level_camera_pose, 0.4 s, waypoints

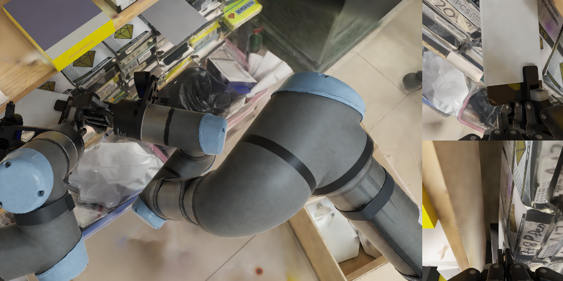R -291 820 421, -98 0 20, 0 100 0, 5. L -252 823 370, -2 80 60, 23 -58 78, 0. Camera 1556, 0 92 39, 100 0 0
R427705355402500520500600500005 L437706342498580560523442578000

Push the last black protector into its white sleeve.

R427705355402500520500600500000 L430706344498580560522442578000
